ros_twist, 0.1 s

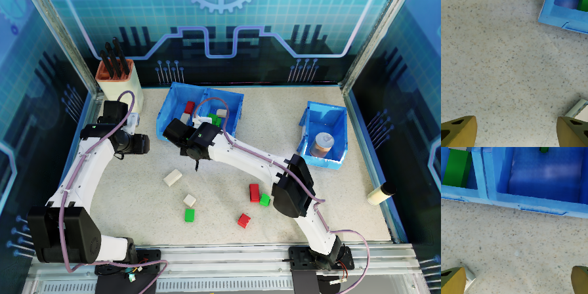R 335 76 154, 53 1 -85, -8 -100 -6, 74. L 336 294 169, 42 0 -91, 0 -100 0, 53. Camera -118 22 918, 51 -2 -86, -2 -100 1

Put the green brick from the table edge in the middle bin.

right_twist: {linear: {x: -0.142, y: 0.031, z: -0.011}, angular: {x: 0.01, y: 0.19, z: 0.08}}
right_gripper: {position: 0.074}
left_twist: {linear: {x: 0.000, y: 0.000, z: 0.000}, angular: {x: 0.00, y: 0.00, z: 0.00}}
left_gripper: {position: 0.054}
